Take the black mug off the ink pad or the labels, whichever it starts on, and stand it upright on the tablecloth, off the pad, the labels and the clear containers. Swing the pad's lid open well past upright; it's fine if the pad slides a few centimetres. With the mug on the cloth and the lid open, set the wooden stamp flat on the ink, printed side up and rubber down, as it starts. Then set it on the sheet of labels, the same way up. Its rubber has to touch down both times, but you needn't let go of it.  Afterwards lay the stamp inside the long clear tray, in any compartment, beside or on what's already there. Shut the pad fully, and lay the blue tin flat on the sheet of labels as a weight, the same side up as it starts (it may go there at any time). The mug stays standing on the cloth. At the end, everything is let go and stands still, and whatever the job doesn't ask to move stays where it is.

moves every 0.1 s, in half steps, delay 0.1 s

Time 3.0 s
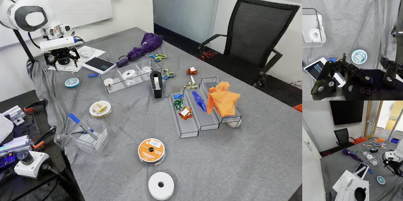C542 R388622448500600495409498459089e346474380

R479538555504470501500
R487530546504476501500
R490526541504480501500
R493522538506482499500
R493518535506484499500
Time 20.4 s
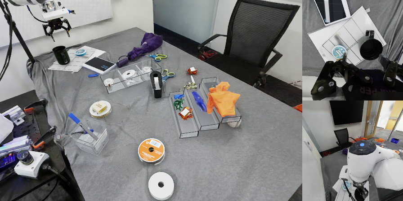C542 R356614525501600499418500442088e348494420

hold
hold
hold
hold
hold
R498522499499500502467
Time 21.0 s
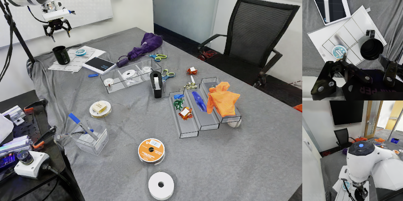C542 R356615525501600499418500442088e348494420

R498540499499500502467
R498550499500500500469
R500554503502500501479
R502548504503500500489
R503540502
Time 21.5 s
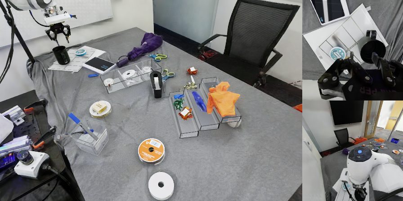C542 R356621525500600498418499442056e349497423

R503530502
R503524502
R503516502
R503514502
R504516501
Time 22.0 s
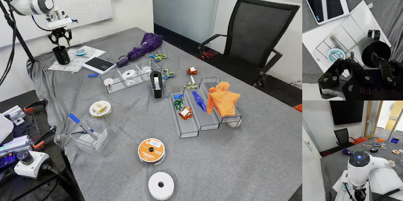C542 R356626525500600498418499443055e350499425

R504518501
R504516501
R504512501
R504508501
R504504501
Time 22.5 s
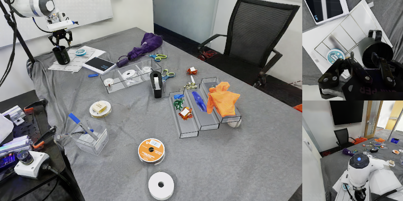C542 R356629525499600498418498443055e350500426

R504502501
R504500501
hold
hold
hold
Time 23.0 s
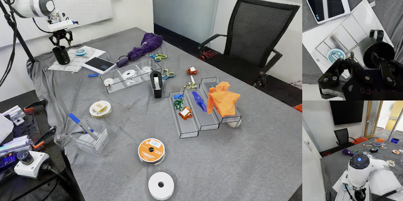C542 R356629526500600499419500442055e350500426

hold
R500502497
hold
hold
hold
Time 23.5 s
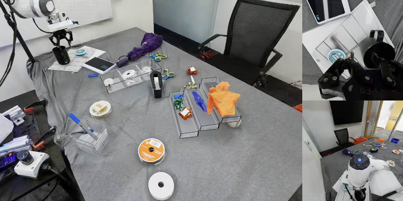C542 R356629526501600499418500442055e350500426

hold
hold
R498498499500500500460
R498498499500500500460
R498498499500500500460
R501498498500500500460
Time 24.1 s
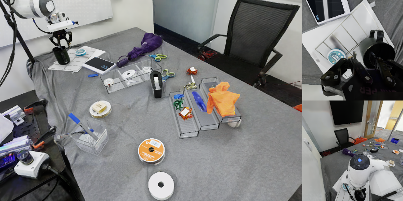C542 R356629526501600499418500442038e350500426

R501498498500500500467
R501498498500500500477
R501498498500500500487
R501498498500500500495
R501498498500500500495
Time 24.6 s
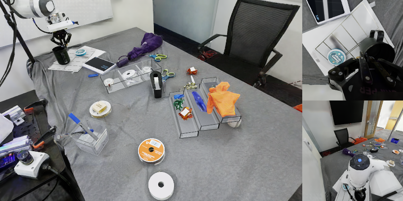C542 R356629525501600499418500442006e350500426

R501498498500500500495
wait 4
R502466497
R505434497
R526428477
R546428455
R558442436
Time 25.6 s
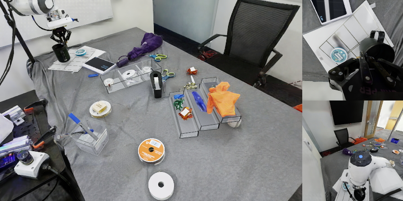C542 R358624526502600501418502443005e350498423

R567464423495498503495
R566480420495496503495
R566490420496496505495
R540492443498496506495
R541492448501496506495
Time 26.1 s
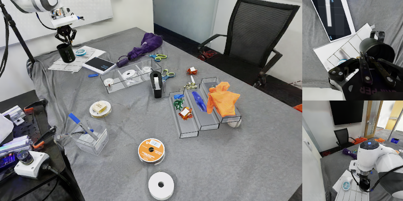C542 R372621514503600498417501444005e353492416

R543490450502496504495
R552492444502496504495
R538488456503496505495
R542488454503498505495
R542488454503498505495
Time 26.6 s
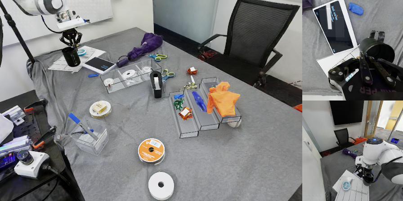C542 R382622504503600497418501443005e356489412

R545490454503496505495
R534488463503496505495
R529488470503496505495
R521488476503496505495
R516488480503496505495
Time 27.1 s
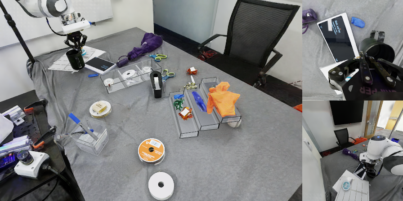C542 R391623496503600497418501443005e358487408

R514488483503498505495
R514486486
R507486491
R508486493
R507486495503496502495
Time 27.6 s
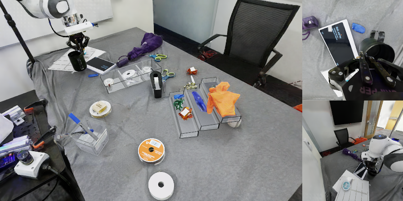C542 R395623493502600497417500444005e359487407

R508486493503496502495
R508486493502496504495
R507486495503496505495
R501486498503496505495
R499486502
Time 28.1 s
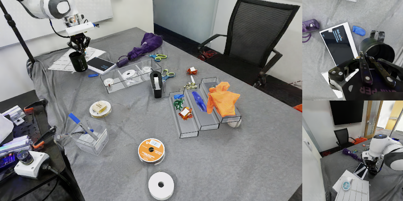C542 R397623491502600497418500443005e359486406

R495486503
R493486505
R493486505
R495486503
R496490502
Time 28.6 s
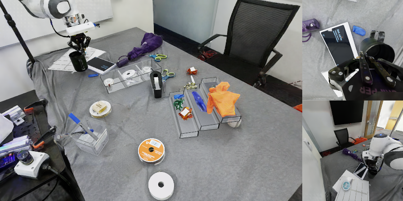C542 R397622491501600498418500443005e359486406

R496494499
R496500499
R496502499
hold
hold
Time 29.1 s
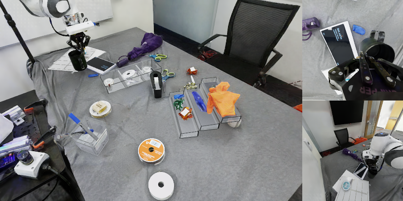C542 R396621491500600499419500442005e359486405

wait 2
R505520504
R505536507
R505538507
R510546513
R514546521
R515538522
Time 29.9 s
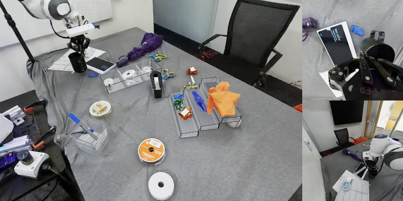C542 R396625490499600498419498442005e360487406

R519530528
R522522533
R525518536
R525518536
R525520533
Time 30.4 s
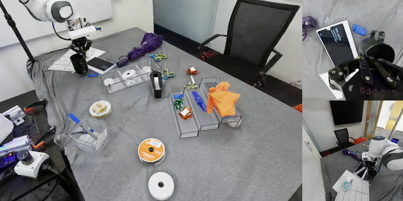C542 R397627492499600498418498442005e361489408

R524522531
R522526527
R518528522
R516526518
R515522517
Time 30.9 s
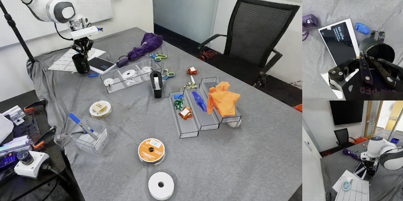C542 R398629494499600499418498443005e363490410

R515518517
R516514518
R516514515
R513510513
R509508507
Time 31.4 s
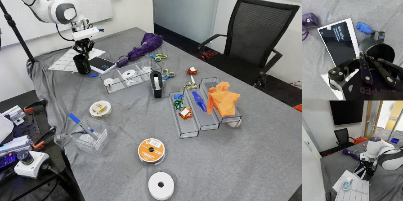C542 R399631496499600499418498442005e363492412

R505504504
R501504498
R500504497
R500504497
R500504497500502497540
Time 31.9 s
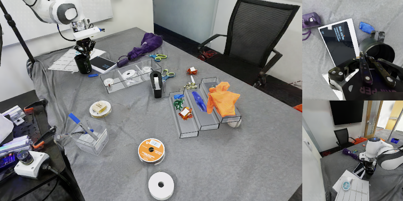C542 R400631497500600499419499442005e364493412

R500504497500502497540
R498504496498502499540
R494502495499502502540
R492498497499502502540
R494494498500502500540
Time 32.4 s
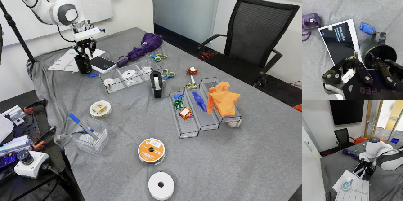C542 R401632496501600499419500442039e364493413

R494494498500502500540
R496494499500500500536
R497494498500500500527
R498494496500500500517
R498494496500500500508
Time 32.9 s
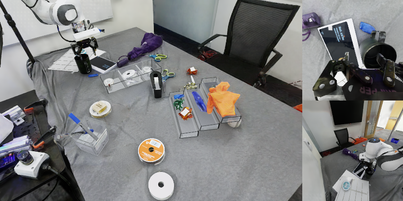C542 R400632497501600499418500442084e364493413

R498494496
R498494496
R498494496
R499496494
R498498493
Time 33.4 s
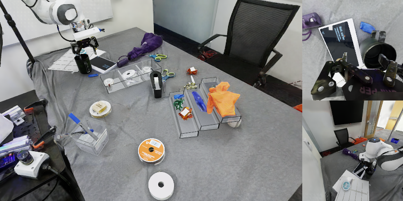C542 R400631497501600499418500442088e364493413

R498500493
R498502496
R502466501
R505432509
R515430530494488508500
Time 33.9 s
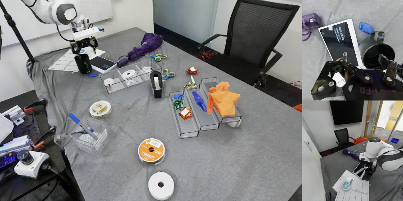C542 R400630496501600499418500442088e363492412

R521442550486478514500
R531476576483468522500
R539510595482464526500
R536536593484470526500
R537558598483468528500
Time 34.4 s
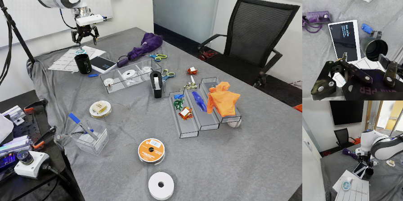C542 R404618502497599489427490432088e365495414

R537568601481464531500
R533586590481472531500
R531602581482482529500
R527610565484490523500
R520596552489494517500
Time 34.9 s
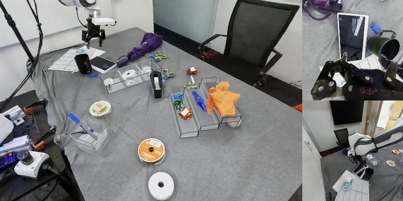C542 R408627512485596475440471425088e373516428

R513586541494496513500
R508572532497496510500
R506560525498496509500
R504552521499494507500
R503546518501494506500
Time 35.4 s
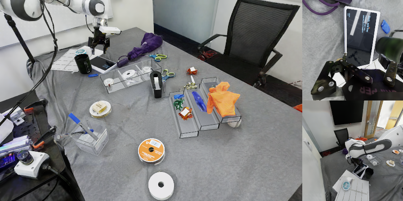C542 R410639516480593469442463427088e376536434

R503540515501496506500
R501538511502496504500
R501538508502496504500
R499538507502496504500
R501540508502496504500
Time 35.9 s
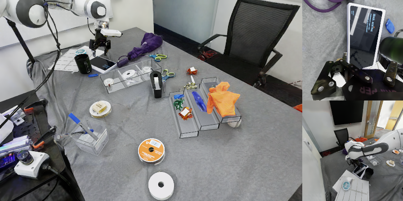C542 R410643517479593469442462427088e376542436

R501536508502496504500
R501532508502494504500
R501526508502494504500
R501522508502494504500
R499520507502496504500
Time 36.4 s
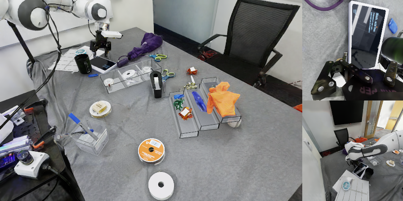C542 R410645517479593469443462427088e376545436

R501520506
R501518506
R503510510
R504500511
R503490510
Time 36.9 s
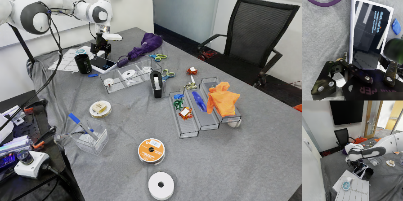C542 R410649517478592468445461426088e376549436

R501488508
R498490503
R497496500
R497500498
R495500496
